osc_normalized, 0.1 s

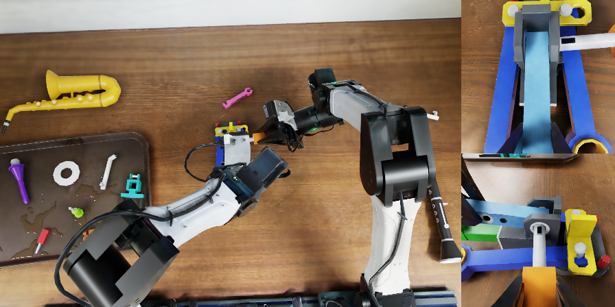R 390 -54 52, -12 90 -43, 99 12 -2, 22. L 313 15 55, 58 6 -81, 8 -100 -2, 17. Camera 27 35 890, 36 -1 -93, -4 -100 0

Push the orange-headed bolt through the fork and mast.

[-0.001, 0.024, 0.001, -0.008, -0.003, -0.008, 0.80, 0.007, 0.004, 0.003, -0.003, 0.002, 0.006, 0.96]
